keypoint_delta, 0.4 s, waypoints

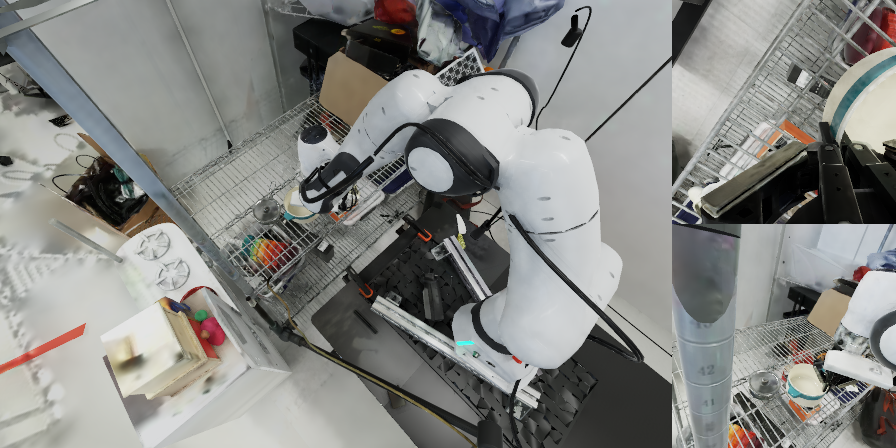R -54 908 537, 0 100 0, -99 0 14, 4. Camera 961, 0 89 46, 100 0 0

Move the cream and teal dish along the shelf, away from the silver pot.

R505484498495499500503499498
